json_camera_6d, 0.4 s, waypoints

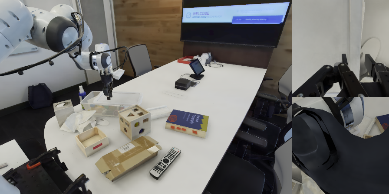R -243 0 1077, 4 89 45, -12 45 -88, 35. Camera 647, -2 -89 -45
{"arm": {"position": [-0.243, 0.000, 1.077], "rotation": [0.992, 0.014, -0.125, -0.118, 0.453, -0.884], "gripper": 0.035}}

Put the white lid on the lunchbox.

{"arm": {"position": [-0.213, 0.024, 1.080], "rotation": [0.996, 0.018, -0.087, -0.086, 0.451, -0.889], "gripper": 0.036}}
